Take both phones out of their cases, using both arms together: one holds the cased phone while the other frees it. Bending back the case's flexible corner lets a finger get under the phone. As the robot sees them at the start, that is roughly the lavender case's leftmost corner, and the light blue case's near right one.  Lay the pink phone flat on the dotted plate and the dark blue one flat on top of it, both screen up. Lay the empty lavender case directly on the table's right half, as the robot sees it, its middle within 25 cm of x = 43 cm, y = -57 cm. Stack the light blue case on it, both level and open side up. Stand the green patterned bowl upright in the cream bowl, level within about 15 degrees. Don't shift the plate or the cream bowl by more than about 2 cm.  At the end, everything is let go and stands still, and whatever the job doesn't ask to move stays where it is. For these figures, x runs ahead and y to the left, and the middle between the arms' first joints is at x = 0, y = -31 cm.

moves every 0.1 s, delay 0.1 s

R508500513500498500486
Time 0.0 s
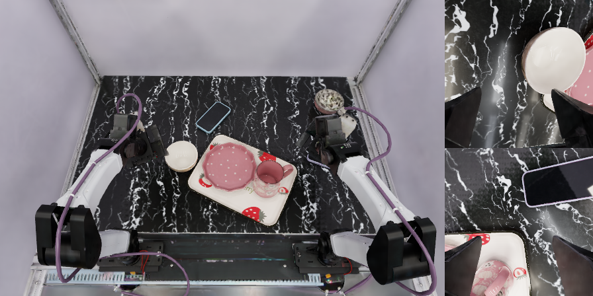C559 R577706376522573564582522447088 L441717368518582554593467519088

R516499525500496500486
R523498538501494499489
R516491538504493499500
R513485543507491499487
R514483545508490499488
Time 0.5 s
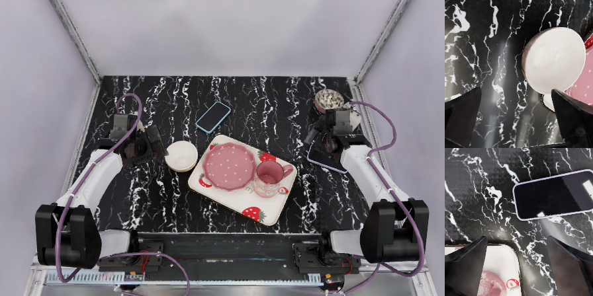C559 R584710382522577560583519447073 L441717368518582554593467519088

R519484551508490499491
R517486543507492499500
R516488542507491499492
R516488543507490499492
R521488549507490499494
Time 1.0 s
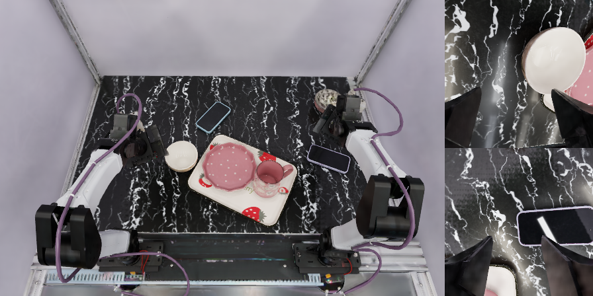C559 R591709395517576563586520453058 L441717368518582554593467519088

R518488542507491499500
R517490542507491499494
R516491542507490499494
R519491546507491498495
R523495548506491498493
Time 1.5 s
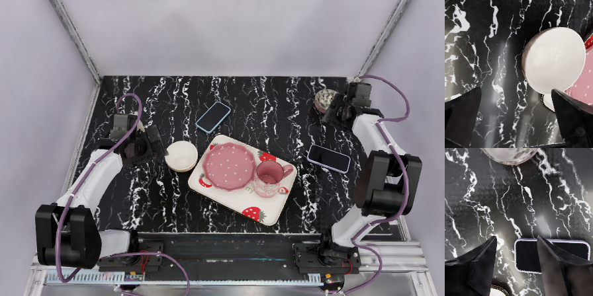C559 R599710408512575565589521460050 L441717368518582554593467519088

R523496547506490498494
R519495542506491498495
R519497541506491498500
R519499540505491499500
R517498538505491499500
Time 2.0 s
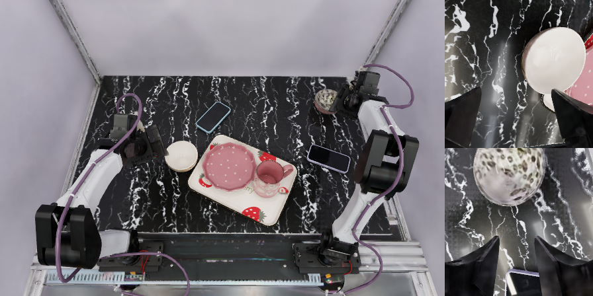C559 R607712422508574567592520467044 L441717368518582554593467519088

R519501538504491499500
R518503533503492499500
R516503533503492499500
R510501523502493499500
R508500518502494500500
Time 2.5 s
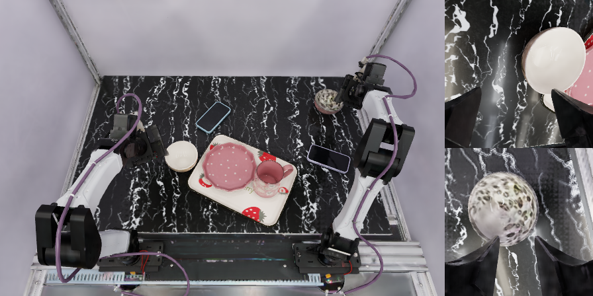C559 R615716436504572570594520473044 L441717368518582554593467519088

R506498516502494500500
R507497518503494500500
R508498516502495500500
R506499512502496500500
R505499511501496500500
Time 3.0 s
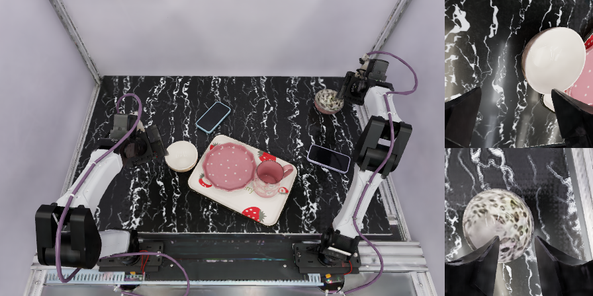C559 R618717441502571570595520477044 L441717368518582554593467519088

R504498510502496500500
R505496512502496500500
R505497511502496500500
R504497509502497500500
R502497505502497500500
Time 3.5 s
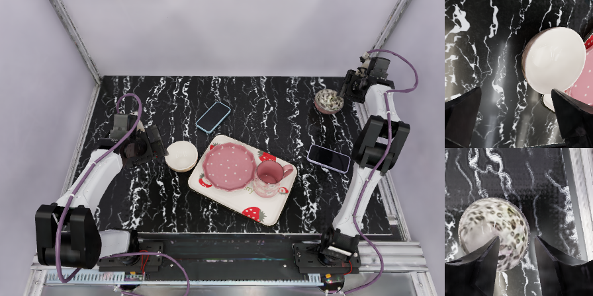C559 R620718445500571570596520479044 L441717368518582554593467519088

R500496503
R500495503
R500495503
R500495504
R501495504
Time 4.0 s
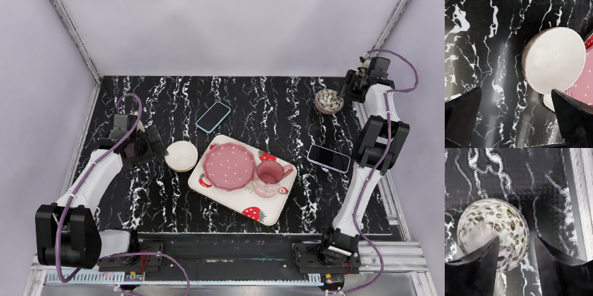C559 R620718445499572570596520480044 L441717368518582554593467519088

R501496503
R501498502
hold
hold
hold
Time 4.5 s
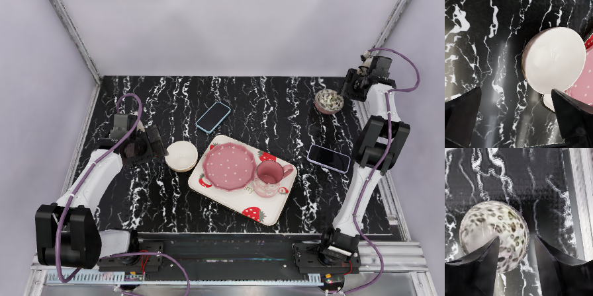C559 R620717445498570571596521482044 L441717368518582554593467519088

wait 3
R504508500
R508514499
R509516499
R507521499
R503524498
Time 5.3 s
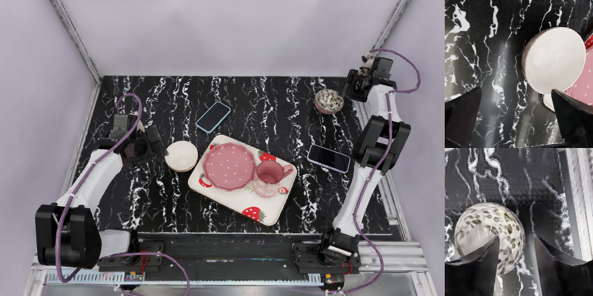C559 R622719446499570572596521482044 L441717368518582554593467519088

R499523499
R497521499
R498518500
R498515499
R498515499
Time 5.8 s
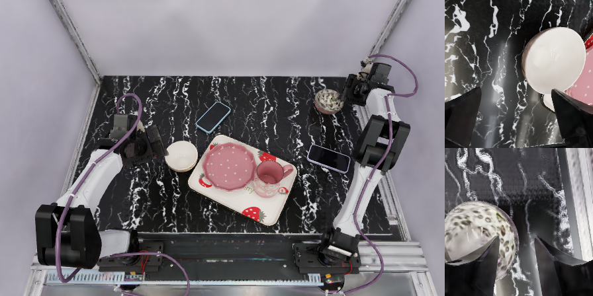C559 R623724445499570571596521481044 L441717368518582554593467519088

R497516498
R498515499
R498513499
R498511498
R497509498
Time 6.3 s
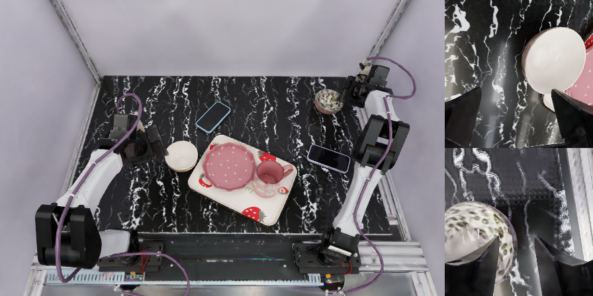C559 R623726446499570571596521482044 L441717368518582554593467519088

R497508498
R497507498
R497507497
R497507497
R498503499
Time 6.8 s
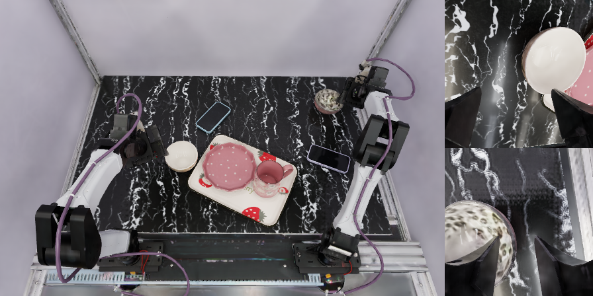C559 R623728445499570571596521481044 L441717368518582554593467519088

hold
R500496502
R500497501
R500497501
R500497501
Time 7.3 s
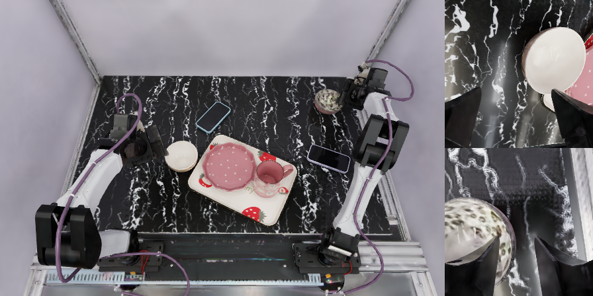C559 R622729445498571571596521482044 L441717368518582554593467519088

R500498500
R500498500
hold
R500498500
R501498500
R501498500
R500498500
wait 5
R500498500500501500460
R500498500500501500460
R500498500500501500469
R502500499
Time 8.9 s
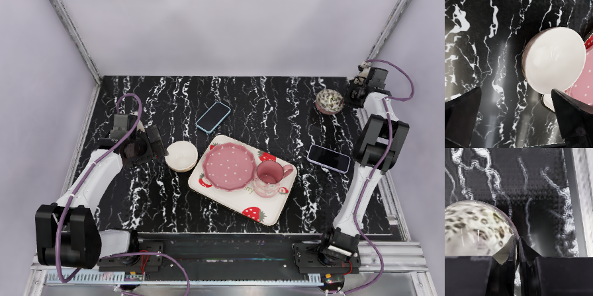C559 R622729445497570571596522482004 L441717368518582554593467519088

R502500499
R502500499
R502484499
R501469499
R498455498500500500497
R494443500502498500497
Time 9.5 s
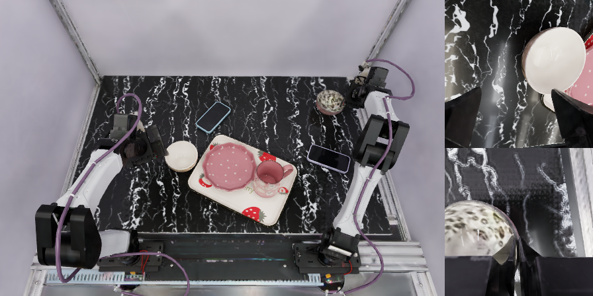C559 R623728444499572569596520480004 L441717368518582554593467519088

R474442495503491500497
R454443488504485500497
R431449481504479500497
R415455478505474501497
R409464477504471502497 L513489500504511502488
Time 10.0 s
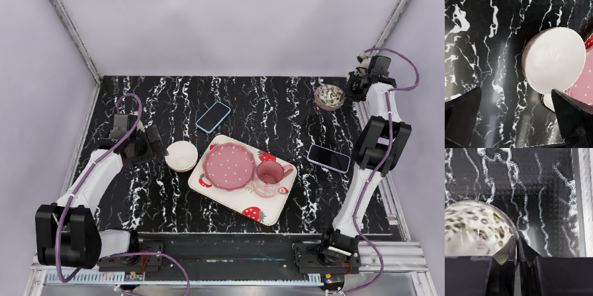C559 R613714440494573568598518489004 L441717368518582554593467519088

R411472477504470503497 L525478500508521504488
R415477476503471503497 L536467500511531506480
R417478474503472503497 L542456502515536506488
R417478473503472503497 L543449506517537506485
R417477473504472503497 L543450506518538506492
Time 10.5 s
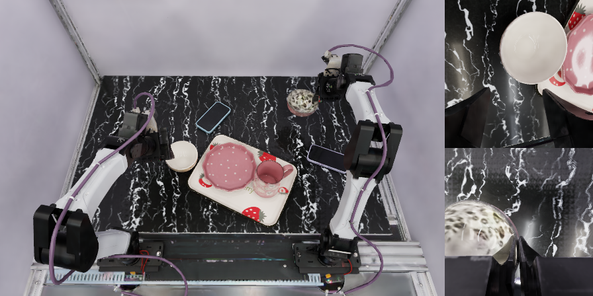C559 R582708431473574562596519520004 L449712368528580553596472492065

R422479474504473504497 L545455504517538507489
R428482475503475504497 L546460504516539507493
R432486475502476504497 L550467506515539507489
R434488475502477504497 L552473509515538507493
R434489473501477504497 L553478510515537507489
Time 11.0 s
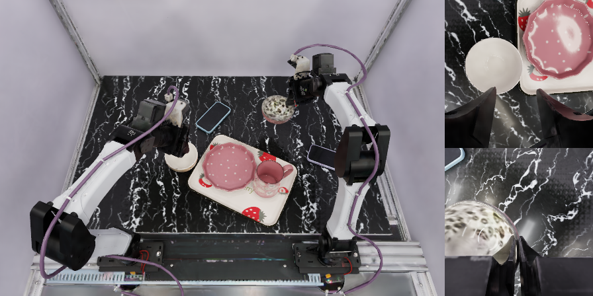C559 R556705423457573552587518547004 L466699372545574550583485446049

R433488472501477504497 L554480512515536506494
R433488472501477504497 L555481514516535505495
R433487473501477505497 L557483516516534504500
R433486475502477505497 L558484516516534503500
R433485478502477506497 L559484517516534502500
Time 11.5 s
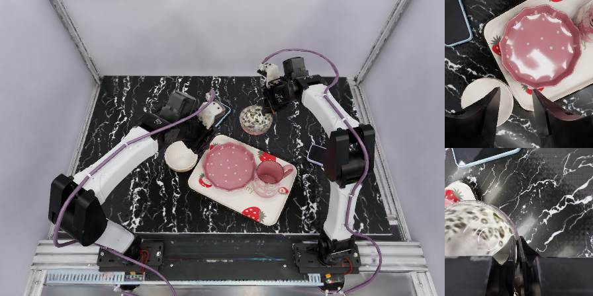C559 R533705414446574539572518567004 L485697377556574537554500416041

R433489478501477505497 L559482518516534501500
R433497477499477505497 L559482517516534501500
R452504482497483504497 L543483511513525500500
R471507486496489503497 L525486504508517499500
R488505492496494503497 L510488499505509498500
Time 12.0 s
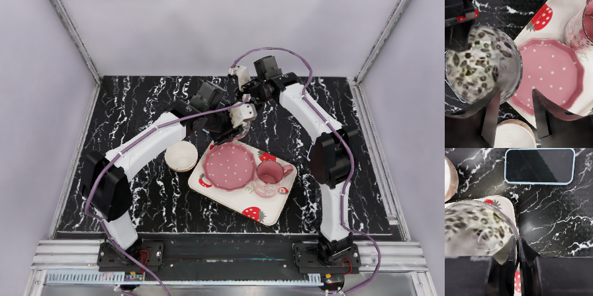C559 R511701407437572528555516582004 L506696385564573525521515403040

R494501497497497504497 L506485500503506497500
R494500499498497504497 L506485501503504497500
R494500499498497504497 L505485501502503497500
R495500500498497504497 L505487501502502497500
R496501500498498503497 L503492501
